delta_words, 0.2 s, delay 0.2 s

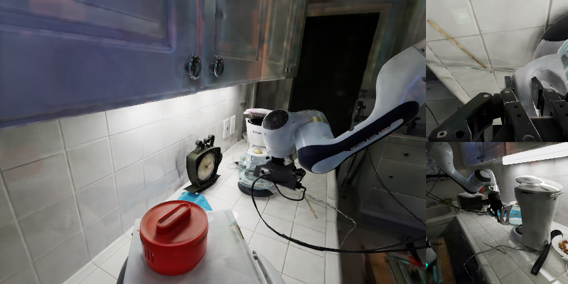R 294 403 720, 36 80 48, -81 1 59, 21. Camera 523, 1 34 94, 100 -3 0

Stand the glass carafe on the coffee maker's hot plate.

R right 22 down 7 away 52 tipaway 1 ccw 1 close 21
